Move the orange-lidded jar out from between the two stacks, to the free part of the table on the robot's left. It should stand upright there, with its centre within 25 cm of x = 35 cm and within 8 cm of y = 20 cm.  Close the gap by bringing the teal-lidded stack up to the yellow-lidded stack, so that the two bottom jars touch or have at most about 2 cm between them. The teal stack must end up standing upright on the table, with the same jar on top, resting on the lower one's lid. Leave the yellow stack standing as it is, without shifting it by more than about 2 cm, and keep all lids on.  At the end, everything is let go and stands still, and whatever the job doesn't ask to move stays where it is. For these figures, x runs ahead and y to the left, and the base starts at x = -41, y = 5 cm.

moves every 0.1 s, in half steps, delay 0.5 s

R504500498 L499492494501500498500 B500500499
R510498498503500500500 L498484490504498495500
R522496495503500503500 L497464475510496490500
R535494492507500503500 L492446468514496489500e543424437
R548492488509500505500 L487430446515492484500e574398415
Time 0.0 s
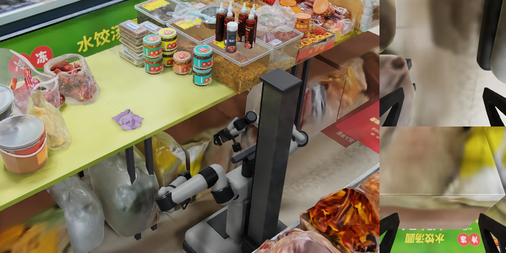C538 R546951786465583543422500437089e648929762 L490999720501600501561500421089e479919642

R558490485509500508500 L478410441521490481500
R569488484511500509500 L469396434524488480500
R578488483512500510500e537570422 L477396427522488479500
R579488482512502510500e534562417 L481396425523490478500
R578496480505502509500 L476396424523488478500
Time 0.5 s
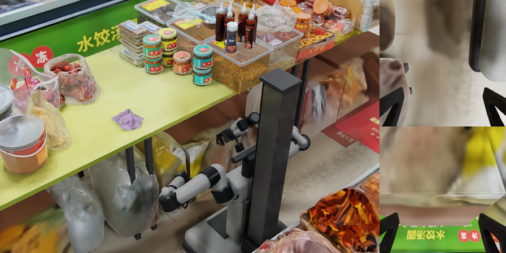C538 R552949784463581546422500437089e651936757 L493999713515598510562498422089e488909631

R571496485507502508500 L479402427522488476500e603498449
R564488488509502508500 L484406431520490478500e585510458
R555492493508502506500 L487414443519494482500
R548492492508502506500 L488424452517494485500
R539494493506502505500 L491444460511494486500
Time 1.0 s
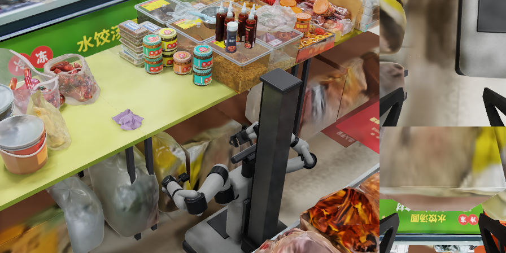C538 R570946779456572553423499436089e659952742 L488972697534588534568502427089e515892612

R532494495505502504500 L492454465509496489500
R521496496 L496470479506498492500
R514498499 L496482486
R510500500 L498492493
R506500502 L498496496
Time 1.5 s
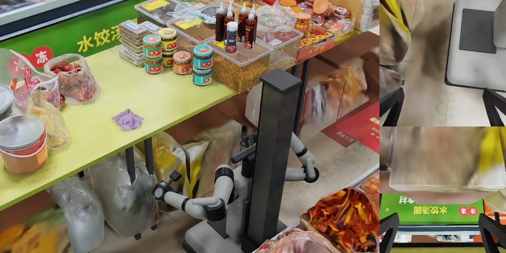C538 R583943776452566558423499436089e660961730 L487953683546574549573500431089e531892605

R504498501
R504500501
R503500503
hold
R502486501e498490499 L498486499e500486500
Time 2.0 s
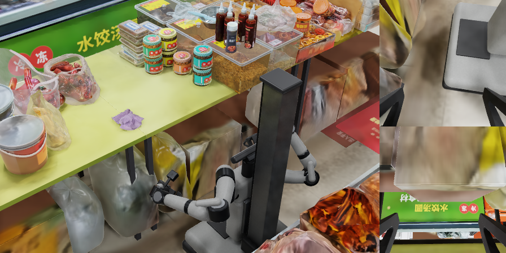C538 R585943775451565558423498436089e661963727 L486949681548570552574500432089e534892604

R502472501e498476499 L498472499e500472500
R498464499e497466497 L501468498e497464497
R496468499e492466494 L507472498e492460494
R496462499e491462492 L504464501e491452492
R497456500e492460494 L500456503e492450494
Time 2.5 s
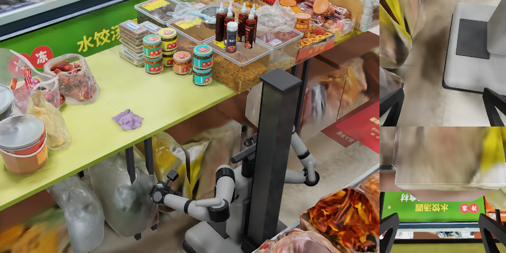C538 R586942776452565559422499437089e661962727 L485947680548571552574500432089e535891604

R496458499e491462492 L502462501e491452492
R496458499e490460490 L506464499e490450490
R498456499e492458491 L502458501e491450492
R498454499e493458492 L499456502e491450495
R497460500e492462494 L500462503e492454494
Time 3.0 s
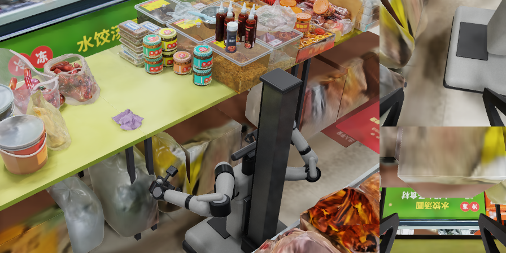C538 R586933776452565559422500437089e662954727 L485938680547571553574501433089e536883605

R496458499e491460492 L504462501e491452492
R497456500e492458494 L502458501e492450494
R497458500e491462492 L500462500e491452492
R497460500e491460492 L504462501e491452492
R498454499e491458492 L500456503e491450492
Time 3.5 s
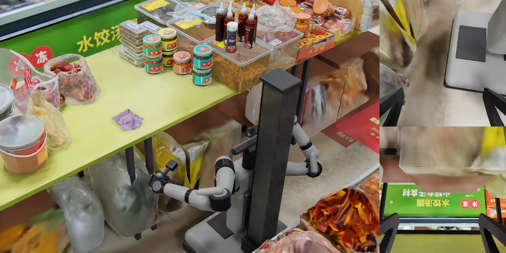C538 R586926776452565559422500437089e662946727 L486930680548570553574500433089e535875605

R496458499e491462492 L502462501e489452491
R496458499e489460491 L504464501e489450491
R497456500e492458491 L500458503e491450492
R499454502e493458492 L497456503e491450495
R499460502e492462494 L499462502e492454494
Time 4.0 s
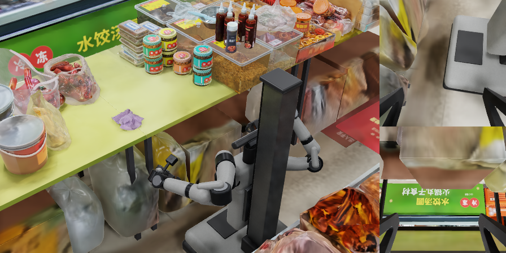C538 R587916776452564560422500437089e661937727 L485921680547571552574501433089e536867605

R497460500e491460492 L503462500e491452492
R497454500e492458494 L500458500e492450494
R497460500e491462492 L499462502e491454492
R497460500e491460492 L504462501e491452492
R498454499e491458492 L500456503e492450494
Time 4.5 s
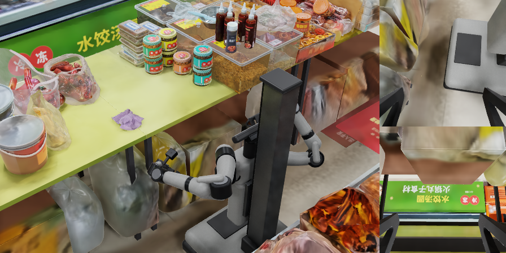C538 R586908776452565559423499437089e662928727 L486913680548570552574500432089e535858605

R497458500e491462492 L500462500e491452492
R496460499e489460491 L504464501e489450491
R497454500e491458492 L502456504e491450492
R499454502e492458494 L499456502e491450495
R497460500e492462494 L500464500e492454494
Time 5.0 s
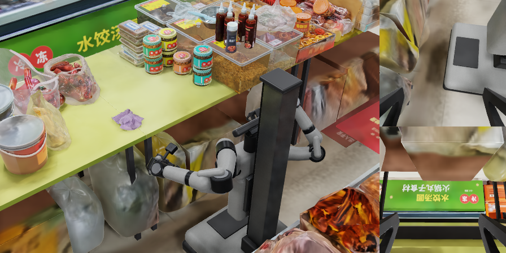C538 R587899776452564560422500437089e661920727 L485903680547571552574501433089e536849605

R496460499e492460491 L503464500e491452492
R498454499e493458492 L500456503e492450494
R497460500e491462492 L499462502e491452492
R496460499e491460492 L504464501e491452492
R497454500e492458494 L500456503e492450494
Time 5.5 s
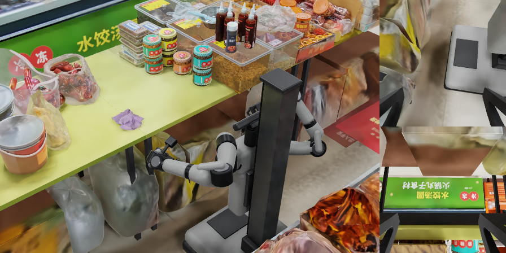C538 R586891776451565558423499437089e661911727 L486896680548570552574500432089e535840605

R497458500e491462492 L500462503e491452492
R497460500e489460491 L504462501e492450491
R498454499e492458491 L502456501e491450492
R499454502e493458492 L499456502e491452495
R497460500e492462494 L499464502e492454494
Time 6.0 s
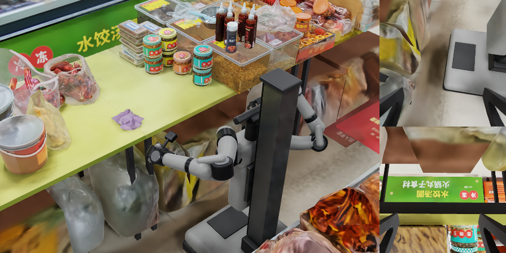C538 R586881776452564560422500437089e661902727 L485886680547571552574501433089e536832605

R497460500e491460492 L502464501e491452492
R498454499e493458492 L499456502e492450494
R497460500e491462492 L500462500e491452492
R496460499e491460492 L503462500e492450491
R496454499e492458494 L500456503e492450494
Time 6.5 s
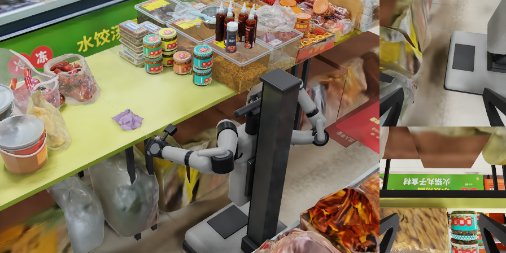C538 R586873776452565559422499437089e661893727 L486878680548570552574500432089e536823605

R499454502e494458495 L497456503e493452497
R497460500e492462494 L502464501e492454494
R496460499e492460491 L504464501e492452494
R498454499e493458492 L500458503e494452495
R499460502e492462494 L502462501e492454494
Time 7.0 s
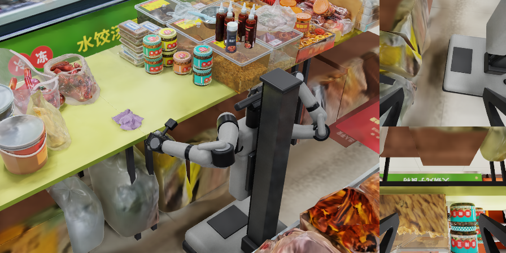C538 R586864776452565559422499437089e661885727 L486869680548571552573500432089e536814605

R497460500e491460492 L503462500e491452492
R497454500e492458494 L499456502e491450495
R497458500e491462492 L499462502e489452494
R496460499e491460492 L504464501e491452492
R498456499e492458491 L502458504e491450492
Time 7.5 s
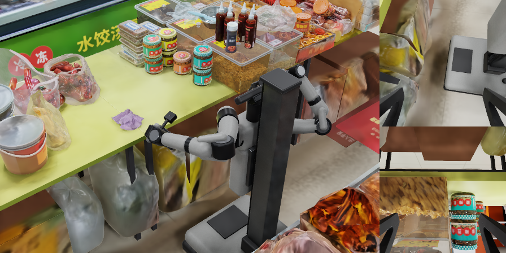C538 R586856776452565559422499437089e661876727 L486861680548570552574500433089e536805605

R497460500e492462491 L502462501e491452492
R497470500e489472491 L504474501e489462491
R497480500e491484492 L500482503e491476492
R497494500e491496492 L500496503e489488494
Re491502492 Le489494494
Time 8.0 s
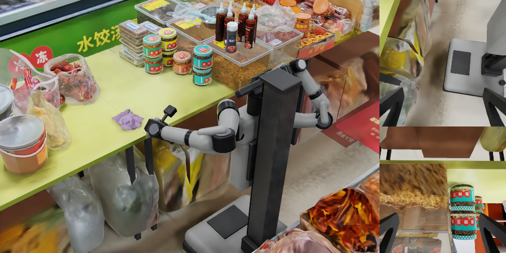C538 R586846776452564560422500437089e661868727 L485851680547571552574501433089e536797605

Re491502492 L502504501e491494492
Re491502492 L503504503e491494492
Re492502491 L502502501e491494492
Re492502491 Le492494494
Re492502491 Le492494494
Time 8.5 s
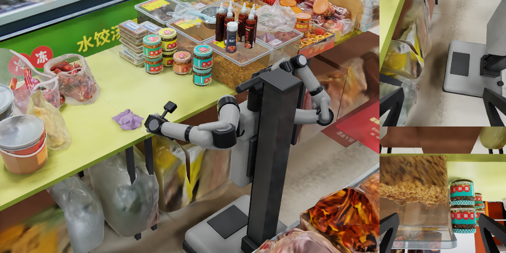C538 R586843776452565559422500437089e661863727 L486848680548570553574500433089e536793605

Re492502491 Le492494494
Re492502491 Le492494494
B504501494
B507503488
B511504484
B513505481
B514505481
B514505481
B514506481
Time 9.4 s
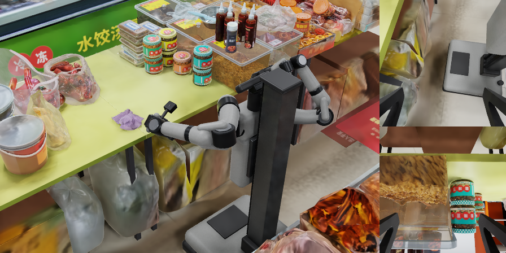C538 R586843776452565559422500437089e661863727 L485848681548571552573500432089e534793606

B514506481
B514506481
B514506481
B514506481
B514506481
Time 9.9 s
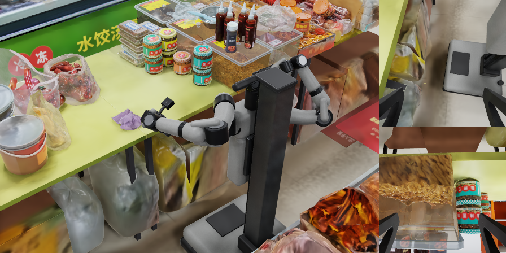C538 R588843778455565562419500441089e660863725 L482848688551571549570500428089e528793610

B514506481
B514506481
B514506481
B514506481
B514506481
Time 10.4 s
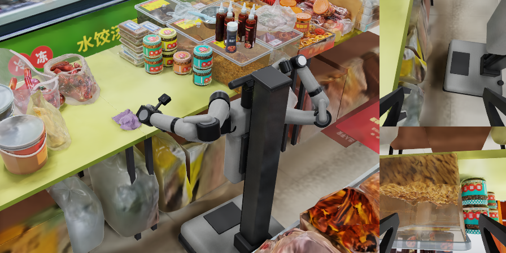C538 R588843780458565564416500445089e658863724 L478848695553571547566500425089e520793615

B514506481
B514506481
B514506481
B514506481
B514506481
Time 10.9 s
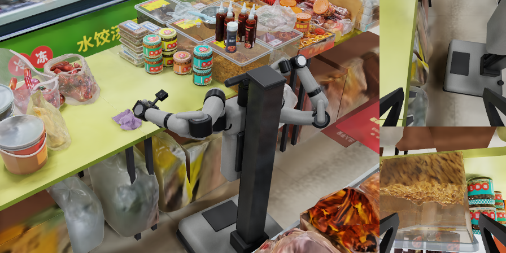C538 R589843782461565566414500450089e656863722 L475848702555571544562500422089e513793621

B514505481
B514505481
B514506481
B514506481
B514506481
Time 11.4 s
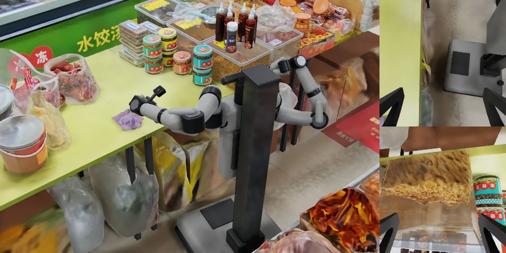C538 R590843783465565568411500454089e654863721 L473848710558571541558500419089e506793627

B514506481
B514506481
B514506481
B514506481
B514506481
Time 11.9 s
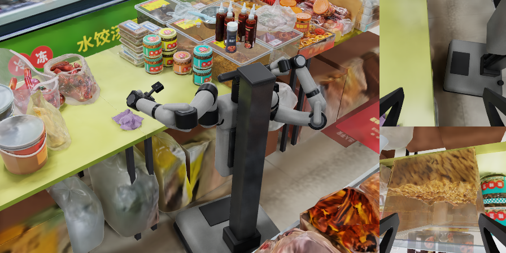C538 R592843785468565569409500459089e652863719 L470848718560571538554500416089e500793633

B513506481
B513506481
B513506481
B514506481
B514506481
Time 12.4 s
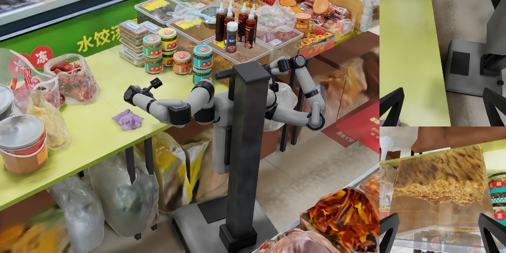C538 R593843787472565571407500463089e650863718 L468848726561571535550500413089e493793639

B514506481
B510505487
B506504493
hold
hold
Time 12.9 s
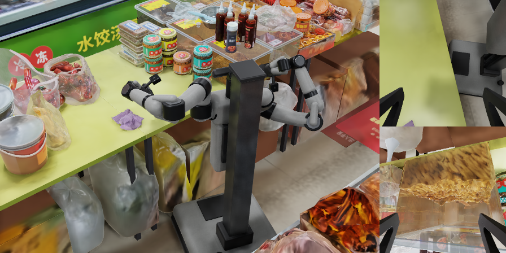C538 R594843789476565572405500468089e648863717 L467848735563571532545500411089e488793646

hold
hold
L501496511503498499500
L502494521503496499500
L507490546503490497500
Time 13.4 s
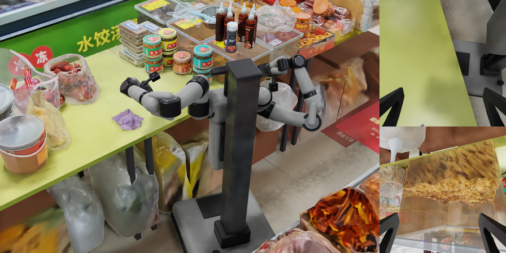C538 R595843790477565573405500470089e647863717 L466848738564571531543500410089e484793650

L511486566504484495500
L519482594504480493500
L520482611504476493500
L525480623505474491500
L525480627505472491500
L527480630505472491500
L529480628505474491500
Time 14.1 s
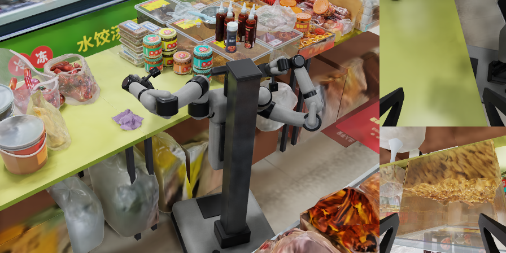C538 R595843790477565573405500470089e647863717 L466846751560568541555502416089e479793654

L525482623505474491500
L521482620505474491500
L518486604502476492500
L522488591502482492500
L518490570502486494500
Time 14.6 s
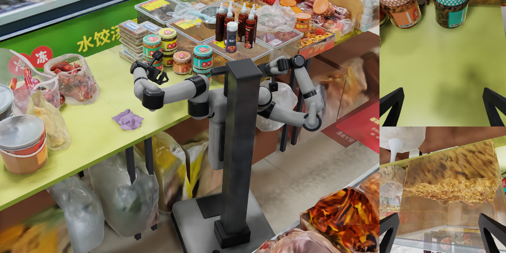C538 R595843790477565573405500470089e647863717 L471840783551562560575503434089e465794668

L514492557501488496500
L509494538501492496500
L507496525501496496500
L501498509
hold
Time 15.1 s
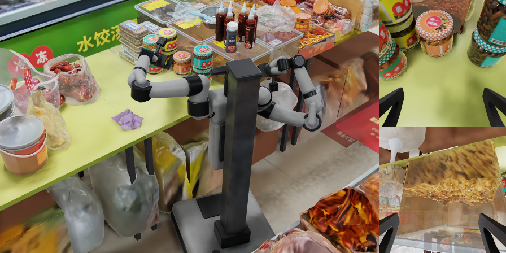C538 R595843790477565573405500470089e647863717 L474836809540557571587501450089e453798686

hold
hold
L502504507
L506510514498498499500
L516526530
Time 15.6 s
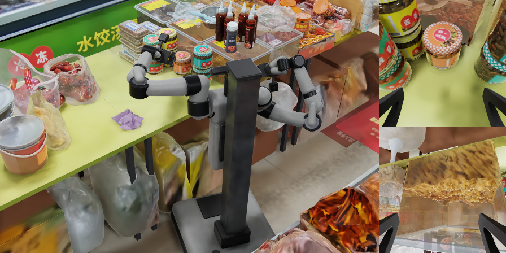C538 R595843790477565573405500470089e647863717 L475836814538556574589501454089e451800693

L527536542497498501500
L533548554496498501500
L538550560
L537552562496500501500
L538550560
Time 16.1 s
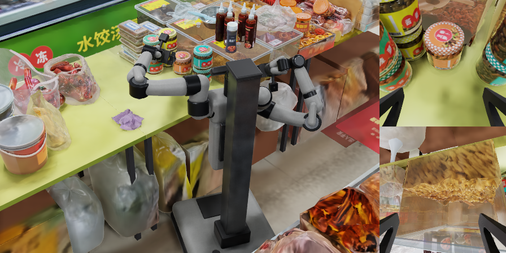C538 R595843790477565573405500470089e647863717 L476837817537556574589500455089e450802698

L538544560496500501500
L537542557
L533532550
L529524541497502501500
L520512529
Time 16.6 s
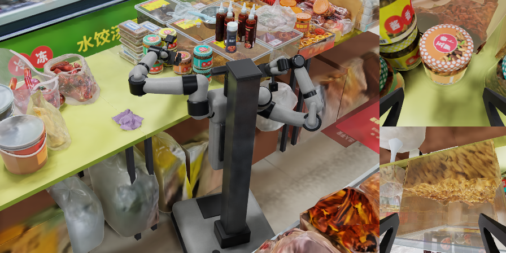C538 R595843790477565573405500470089e647863717 L484848832535558573590500457089e449810714

L516504524
L509500518
L506498514
L504500508
hold
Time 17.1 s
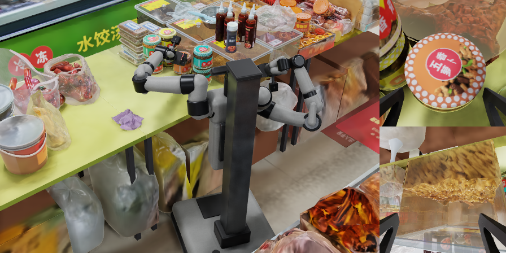C538 R595843790477565573405500470089e647863717 L490856843535561571590499457089e451817727

hold
hold
L502498501499500502460
L502498501499500502460
L500500500500500500460
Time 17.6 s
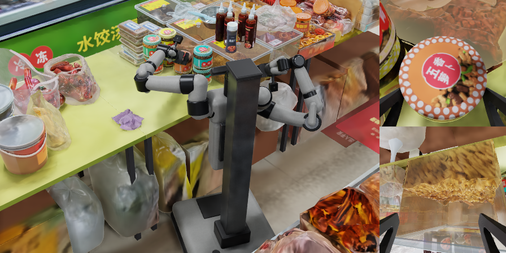C538 R595843790477565573405500470089e647863717 L492857846535561571590499457089e453818731

L500500500500500500460
L500498500500500500460
hold
hold
L499490497
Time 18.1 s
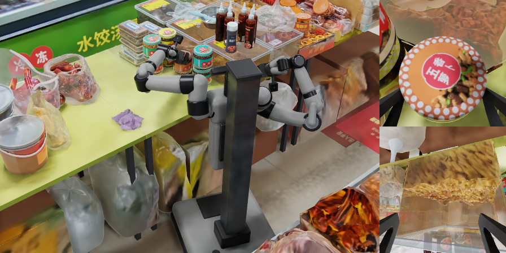C538 R595843790477565573405500470089e647863717 L492857846535561571590499457088e453818731

L499482496
L493468487
L491456481502502501490
L475456459504508499490
L466460439507512498490
L445462435508518500490
L428464440510522501490
L413464444510520501490
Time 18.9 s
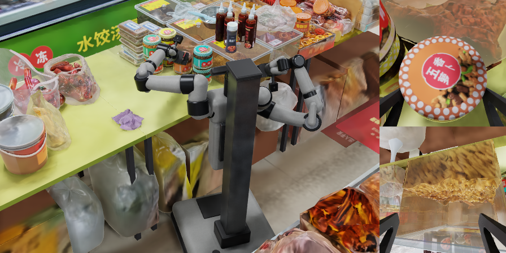C538 R595843790477565573405500470089e647863717 L491856843534564569590499457088e452816728

L409468441508518500490
L410468439508514500490
L410468439508510500490
L405468435508506500490
L403470434506504500490
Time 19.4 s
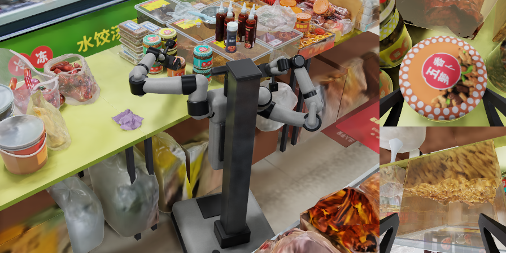C538 R595843790477565573405500470089e647863717 L478855826546563562581497442088e448810711

L401470434506502502490
L405470435508502502490
L418470441508502502490
L425472445508502502490
L440476458508502500490
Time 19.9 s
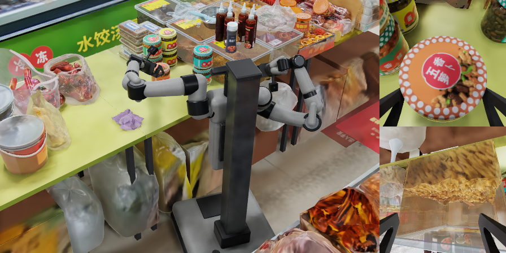C538 R595843790477565573405500470089e647863717 L457855809553563557575496434088e449805696

L451482468506502500490
L473492485506502502490
L490498497508502502490
L497500501506502502490
L497504501
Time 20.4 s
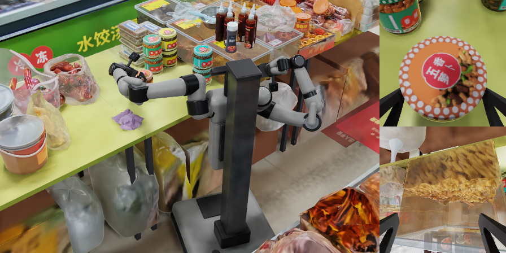C538 R595843790477565573405500470089e647863717 L437855794554563557574497433088e451803688

hold
L496496499
L496496499
L496496501
L497494501
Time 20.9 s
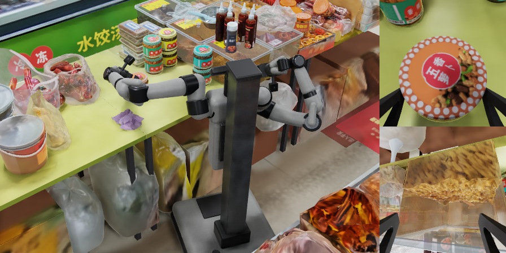C538 R595843790477565573405500470089e647863717 L434857792554562557573499432087e451803687

L496496501
L498496499
L498496499
L497496501
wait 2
L498498499500498500514
hold
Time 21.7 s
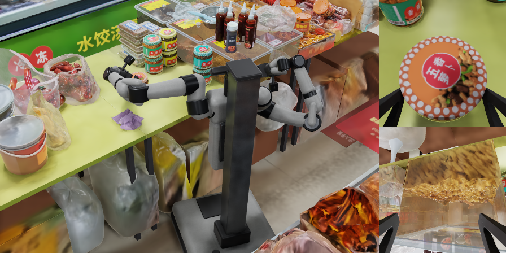C538 R595843790477565573405500470089e647863717 L434857792554561557573500431087e451803687

hold
hold
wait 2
L501490496
L499480491501502498500
L508462480502510507500
